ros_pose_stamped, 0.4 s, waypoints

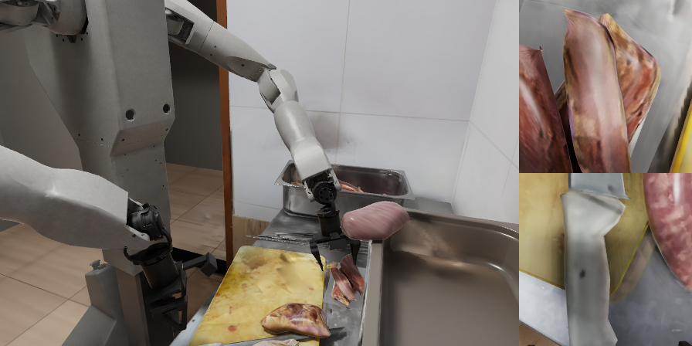R 425 -218 142, 25 12 -96, 69 -72 8, 60. L 620 192 90, 30 -10 -95, -84 -50 -21, 88. Base. Head 7 63. Camera 834 -573 640, -49 80 -34, 85 53 0
right_pose: {position: {x: 0.4247, y: -0.2176, z: 0.1421}, orientation: {x: -0.917, y: -0.372, z: -0.141, w: 0.011}}
right_gripper: {position: 0.0600}
left_pose: {position: {x: 0.6201, y: 0.1919, z: 0.0900}, orientation: {x: -0.851, y: 0.499, z: -0.157, w: 0.033}}
left_gripper: {position: 0.0885}
base: {forward: 0.0000, left: 0.0000, turn_left: 0.000}
head: {pan: 0.123, tilt: 1.104}

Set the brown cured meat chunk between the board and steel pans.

right_pose: {position: {x: 0.4113, y: -0.2017, z: 0.1209}, orientation: {x: -0.912, y: -0.383, z: -0.143, w: 0.006}}
right_gripper: {position: 0.0616}
left_pose: {position: {x: 0.6173, y: 0.1650, z: 0.1033}, orientation: {x: -0.770, y: 0.616, z: -0.159, w: 0.040}}
left_gripper: {position: 0.0900}
base: {forward: -0.0004, left: 0.0000, turn_left: 0.001}
